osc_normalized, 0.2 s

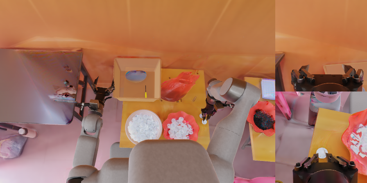R 330 -424 55, -41 -2 -91, -16 99 5, 19. L 539 207 279, 96 -15 -26, -15 -99 1, 88. Camera 80 26 1328, 34 0 -94, -1 -100 0

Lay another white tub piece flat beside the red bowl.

[0.002, 0.000, -0.063, 0.001, -0.001, 0.003, 0.71, 0.000, 0.000, 0.000, 0.000, 0.000, 0.000, -1.00]
